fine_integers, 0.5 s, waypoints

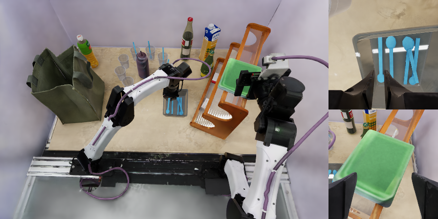R 254 -336 369, 97 -3 -24, 0 -100 9, 90. L 360 -49 59, 32 3 -95, -9 -99 -7, 15. Camera -144 -34 890, 46 1 -89, 2 -100 0
25433,-33555,36868,24135,822,18906,9040,36045,-4930,5912,-30469,1579,-5050,1531

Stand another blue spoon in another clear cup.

25435,-33555,36873,24128,829,18923,9040,36153,-5154,2095,-30174,1682,-4358,1430
